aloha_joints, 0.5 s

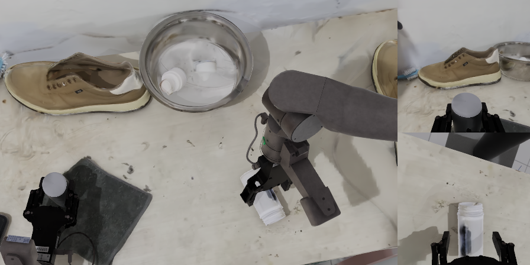R joints 96 32 -118 -94 -6 -52 58, 323 -105 52, -26 8 -96, -30 94 15, 69. L joints 46 28 -5 -117 -23 -15 -4, 373 274 89, 97 -23 -8, -23 -97 1, 43. Camera 107 51 1053, 33 -4 -94, -13 -99 0
[0.794, 0.485, -0.079, -2.039, -0.396, -0.255, -0.069, 0.62, 1.678, 0.560, -2.062, -1.645, -0.106, -0.912, 1.008, 0.99]

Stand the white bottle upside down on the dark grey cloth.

[0.794, 0.482, -0.077, -2.033, -0.391, -0.261, -0.069, 1.00, 1.611, 0.548, -2.060, -1.638, -0.188, -0.894, 0.971, 1.00]
